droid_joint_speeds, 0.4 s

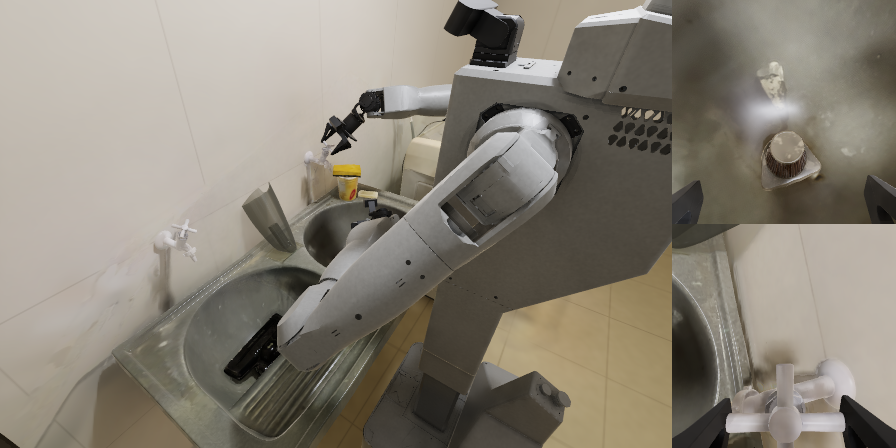R joints -65 -66 72 107 -24 -26 36, 639 -205 283, 51 50 -70, 85 -18 49, 59. L joints 35 36 -82 -119 68 35 -44, 390 -99 56, 49 -50 -71, -71 -71 0, 89. Camera -57 712 753, 48 -66 -58, -81 -58 0

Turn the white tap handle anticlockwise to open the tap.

[-0.22, 0.10, 0.14, -0.19, 0.38, 0.46, 0.59, 0.46, 0.00, 0.00, 0.00, 0.00, 0.00, 0.00, 0.00, 0.01]
